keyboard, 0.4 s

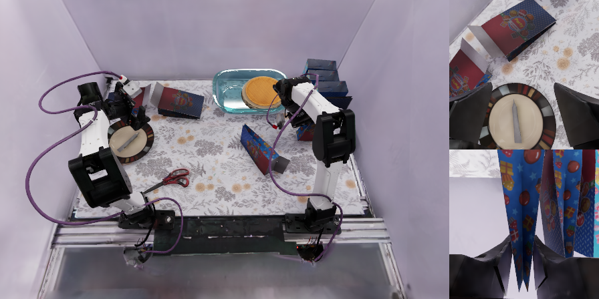R 379 788 592, 62 78 8, -9 -3 100, 25. L -303 741 586, 57 49 66, 69 15 -70, 90. Camera 942, 1 87 49, 100 -1 0

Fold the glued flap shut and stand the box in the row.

R> a18 r17 w3 i1 q2 j4 x25
